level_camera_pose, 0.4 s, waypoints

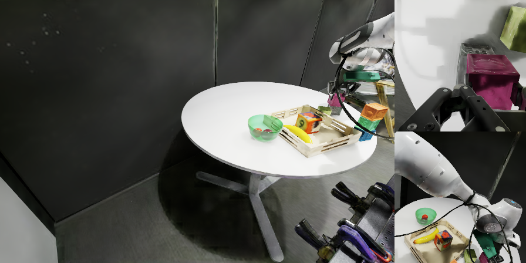R 724 449 936, 3 99 15, -98 0 19, 48. Camera 542, -2 56 83, 100 4 0
R681612484503599515402500519048

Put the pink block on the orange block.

R681593469502599515402499519030
